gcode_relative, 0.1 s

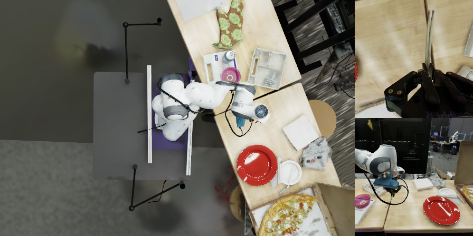R 402 61 106, 4 3 -100, -17 99 2, 11. Camera -68 25 1988, 3 -1 -100, 100 1 3

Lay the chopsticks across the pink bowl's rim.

G91 G1 X-11.1 Y25.3 Z1.5 A0.0 B0.3 C0.5 S0.0
